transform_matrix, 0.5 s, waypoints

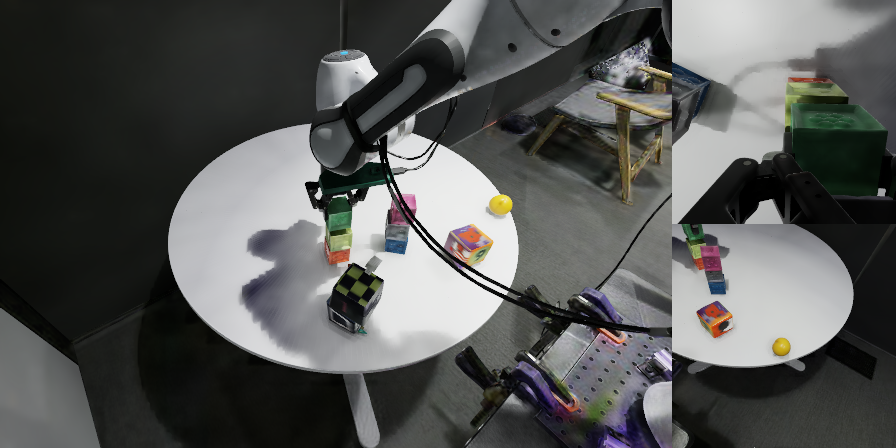R 666 124 151, 1 0 -100, 40 91 0, 54. Camera 228 486 687, 55 -45 -71, -62 -78 1
matrix: -0.915 0.404 0.007 0.666 0.404 0.915 0.000 0.124 -0.006 0.003 -1.000 0.151; gripper: 0.054

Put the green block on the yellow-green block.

matrix: -0.913 0.407 0.004 0.663 0.407 0.913 -0.003 0.121 -0.005 -0.001 -1.000 0.137; gripper: 0.013
